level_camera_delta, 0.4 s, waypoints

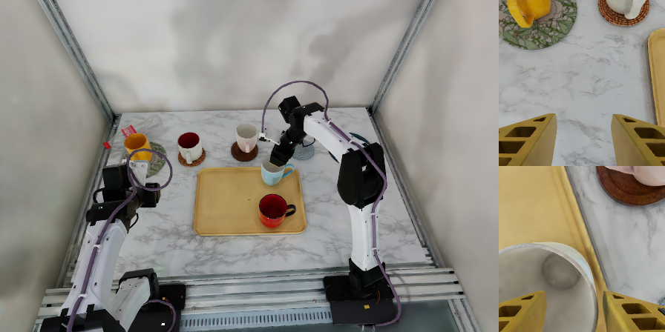R 97 791 589, -36 93 5, 29 6 95, 39. L -302 739 428, -1 73 68, 100 0 2, 36. Camera 897, 1 82 57, 100 -1 0

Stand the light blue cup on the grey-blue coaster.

R496515511506500502499 L500500500500500500501
